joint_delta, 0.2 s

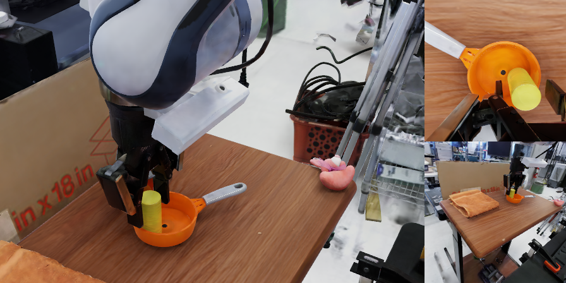R joints -1 30 2 -112 -3 143 1, 615 6 50, 0 0 -100, -3 100 0, 53. Camera 251 411 491, 47 -71 -53, -84 -55 0

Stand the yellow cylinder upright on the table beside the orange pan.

R502498498495497506502460
